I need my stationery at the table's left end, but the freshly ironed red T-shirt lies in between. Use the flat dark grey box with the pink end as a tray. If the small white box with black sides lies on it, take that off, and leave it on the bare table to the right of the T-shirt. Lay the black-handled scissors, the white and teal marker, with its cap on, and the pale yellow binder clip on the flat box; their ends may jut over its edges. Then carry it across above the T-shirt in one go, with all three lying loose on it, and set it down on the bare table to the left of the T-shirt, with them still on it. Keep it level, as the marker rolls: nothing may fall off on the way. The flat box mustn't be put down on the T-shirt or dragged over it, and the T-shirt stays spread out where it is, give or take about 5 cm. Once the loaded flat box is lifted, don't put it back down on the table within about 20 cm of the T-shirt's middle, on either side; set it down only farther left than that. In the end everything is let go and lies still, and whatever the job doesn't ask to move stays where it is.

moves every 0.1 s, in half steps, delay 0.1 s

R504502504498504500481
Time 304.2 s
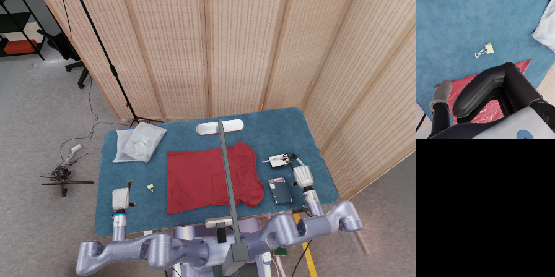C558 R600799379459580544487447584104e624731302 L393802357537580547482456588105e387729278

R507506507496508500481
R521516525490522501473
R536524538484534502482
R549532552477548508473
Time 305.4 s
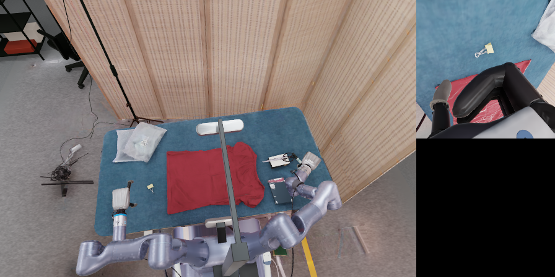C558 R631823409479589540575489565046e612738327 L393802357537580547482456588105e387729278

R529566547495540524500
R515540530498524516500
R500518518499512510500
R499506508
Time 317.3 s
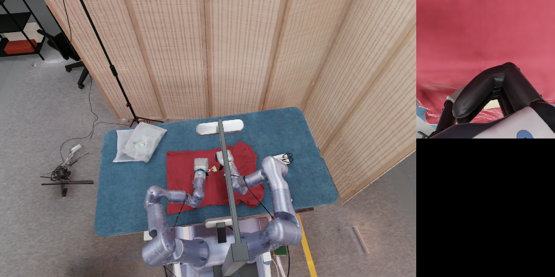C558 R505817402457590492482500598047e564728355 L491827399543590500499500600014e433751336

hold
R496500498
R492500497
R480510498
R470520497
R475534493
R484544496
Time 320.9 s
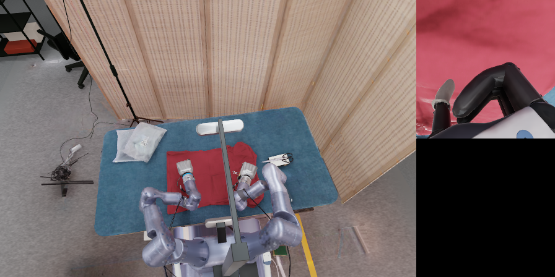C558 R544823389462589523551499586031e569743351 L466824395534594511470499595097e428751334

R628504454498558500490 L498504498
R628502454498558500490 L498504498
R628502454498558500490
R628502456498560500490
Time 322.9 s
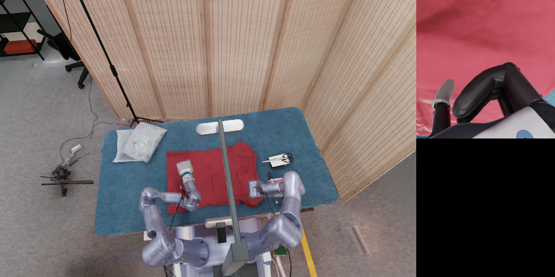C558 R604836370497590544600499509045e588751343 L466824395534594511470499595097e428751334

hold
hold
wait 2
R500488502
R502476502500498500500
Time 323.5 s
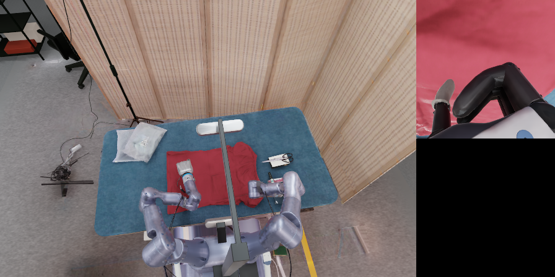C558 R603836369496590543600500509045e588749343 L466824395534594511470499595097e428751334

R508460519498486500510
R511450531496474500510
R520460557494454497516
R522478573491440495514
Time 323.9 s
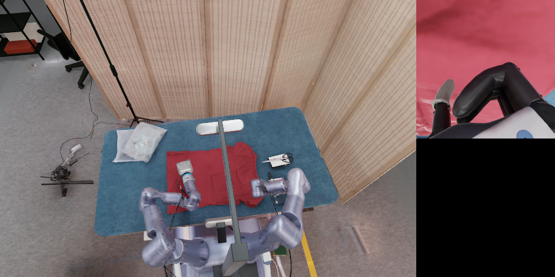C558 R604828375488592538596500529055e593741344 L466824395534594511470499595097e428751334

R525486583491432495518
R527488583491430493513
R529488584491428491516
R527490583491428491513
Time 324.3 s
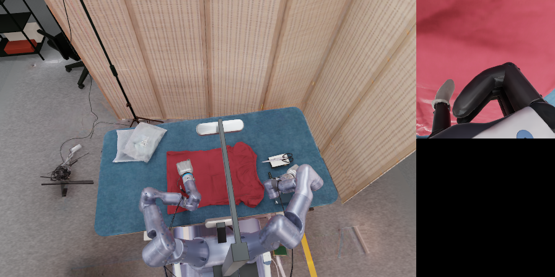C558 R608826392478595522570500571073e600729342 L466824395534594511470499595097e428751334

R529488582493428489508
R529490580493426487500
R530492578494426485500
R528494576496426483500
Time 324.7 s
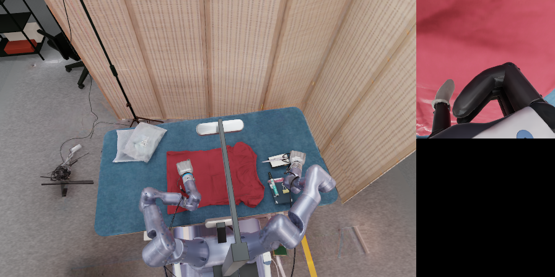C558 R613824410478597507525499597077e607723337 L466824395534594511470499595097e428751334

R525498561496436483500
R521500547498448484500
R523506527496464485500
R523508513496476485500
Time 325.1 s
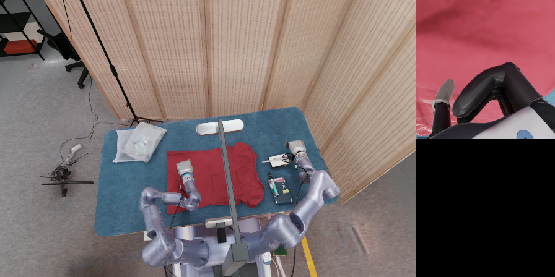C558 R615822421481598501493498600077e610727333 L466824395534594511470499595097e428751334

R516508504497482488500
R502502504498492496500
hold
hold
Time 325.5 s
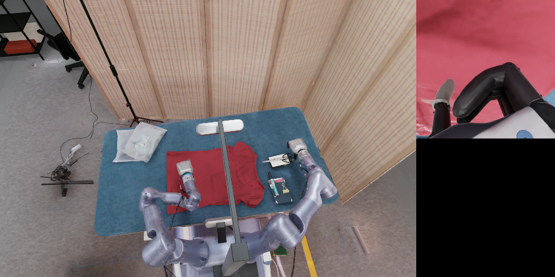C558 R617823422486599498486500599077e609730334 L466824395534594511470499595097e428751334

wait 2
R502502500
R502506500
R502520500
R500534500
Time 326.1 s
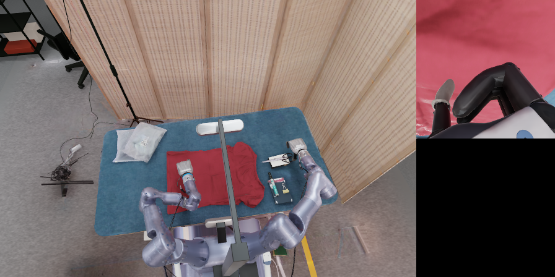C558 R617824422486599499486500599077e608732334 L466824395534594511470499595097e428751334

R498542498
R498542496
R500530496
R500518496
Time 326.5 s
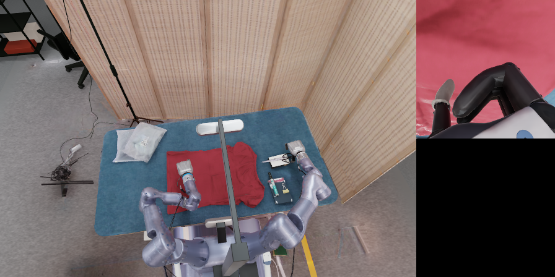C558 R617831422486599498486500599077e606738335 L466824395534594511470499595097e428751334

R502508496500498500495
R500506496500498500495
R502508496500500500493
R502510496500500500493
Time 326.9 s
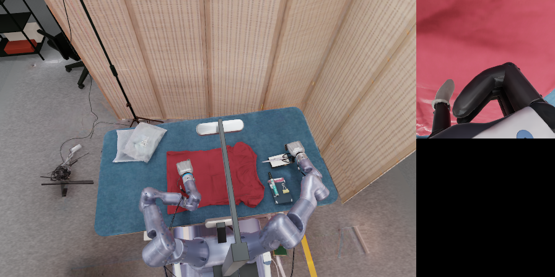C558 R617832422486599498485499599075e605740335 L466824395534594511470499595097e428751334

R502508496500500500493
R502506496500500500493
R502504498500500500493
R502504496500500500493
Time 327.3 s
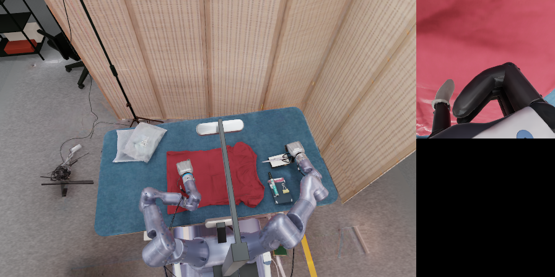C558 R617833422486599499485499599062e605741335 L466824395534594511470499595097e428751334

R500504496498500500493
R500504496498500500493
R502502498500500500493
R500500500500500500493
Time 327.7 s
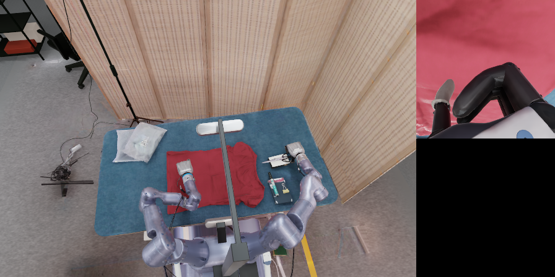C558 R617833422486599499485499599053e605741335 L466824395534594511470499595097e428751334

R500502498500500500493
R500502498500500500493
R500500500500502500493
R500500500500502500493
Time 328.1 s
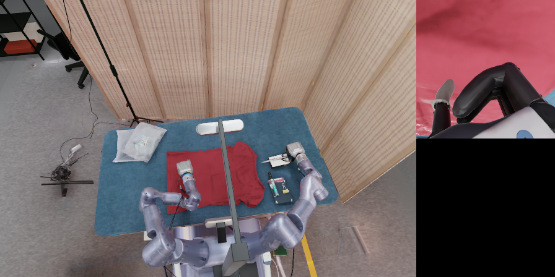C558 R617834422487599498485500599038e605741335 L466824395534594511470499595097e428751334

hold
R502498502
hold
hold
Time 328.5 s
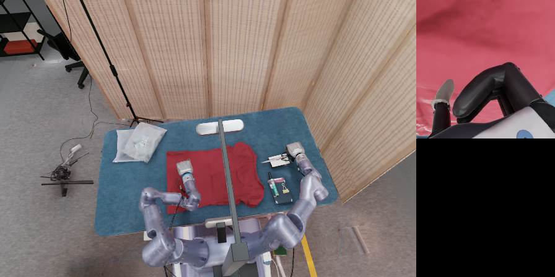C558 R617833422486599499486499599033e605741335 L466824395534594511470499595097e428751334

hold
hold
R500494500
R500488500
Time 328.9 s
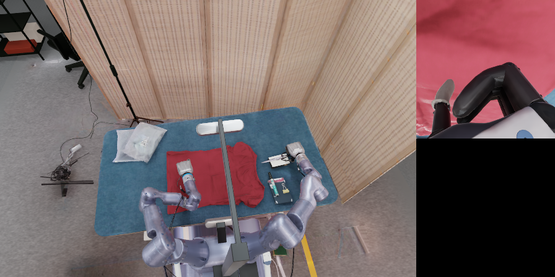C558 R617833422486599498486500599033e606740335 L466824395534594511470499595097e428751334

R502472502
R500462502
R500452504502500500519
R500450504500500500519
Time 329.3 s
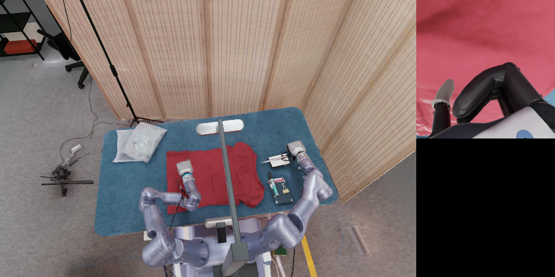C558 R617827421486599498485500599036e607734334 L466824395534594511470499595097e428751334

R500466504500500500540
R500480504500500500540
R498494500500500500525
R500496502500500500508
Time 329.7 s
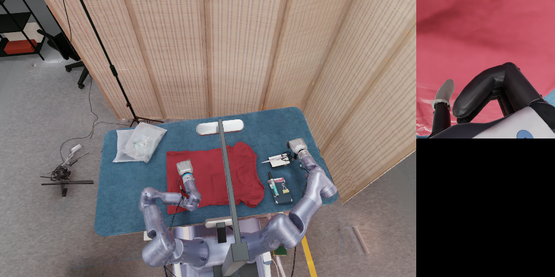C558 R618822422487599498486500599077e609729334 L466824395534594511470499595097e428751334

hold
hold
hold
hold
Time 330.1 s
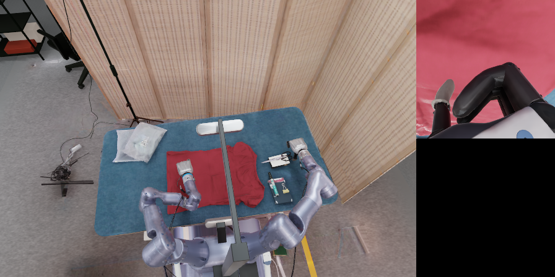C558 R617822422486599498486500599078e609729334 L466824395534594511470499595098e428751334

R498500502500498498500
R498500504500496496500
R495502508503492490500
R493506511504490484500
R488520515504490486500
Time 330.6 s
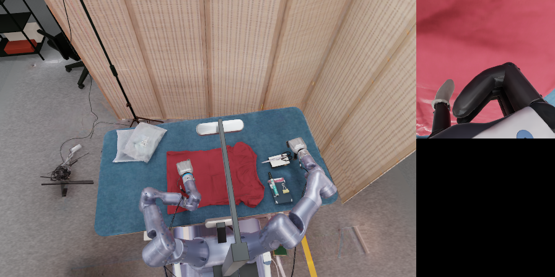C558 R618823423494600499481500598078e608731335 L466824395534594511470499595098e428751334

R488532515504490486500
R491544507503492488500
R492548503500496496500
R498536500
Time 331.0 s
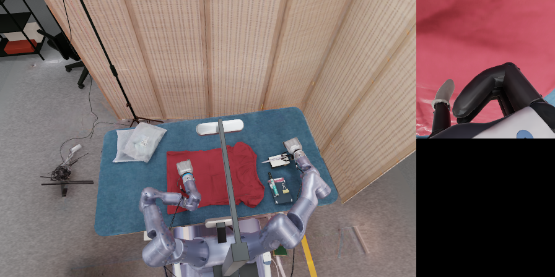C558 R616830425501600501476499597078e605737336 L466824395534594511470499595098e428751334

R498522498
R496508502502498498495
R498506500502498500495
R500506500500500502493
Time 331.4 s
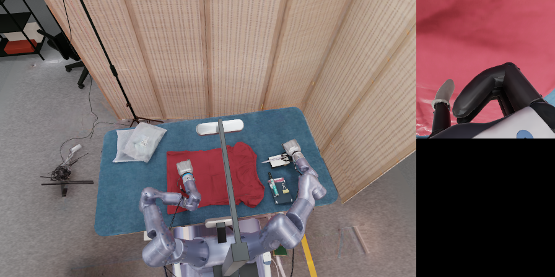C558 R615833426501600502475499597078e603741336 L466824395534594511470499595098e428751334

R502508496500500500493
R500508496500500498493
R500504498500500500493
R500502498500502502493
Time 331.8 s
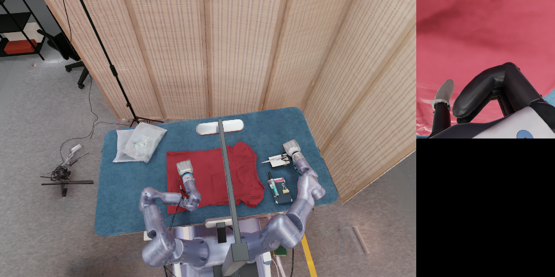C558 R616833425502600501475499597065e603742336 L466824395534594511470499595098e428751334

R500502498500500500493
R500502498500500500493
R502502498500500500493
R500502500500500500493
